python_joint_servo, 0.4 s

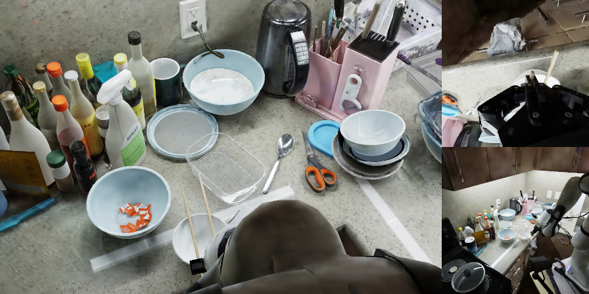R joints 9 -2 9 -169 -9 193 6, 404 151 94, 40 15 -90, -38 93 -1, 5. Camera -60 75 1017, 63 10 -77, 16 -99 0
arm.servo_j([0.150, -0.044, 0.159, -2.950, -0.159, 3.369, 0.106])
arm.gripper.move(0.005)

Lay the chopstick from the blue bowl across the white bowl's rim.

arm.servo_j([0.156, -0.090, 0.152, -2.994, -0.169, 3.387, 0.117])
arm.gripper.move(0.000)
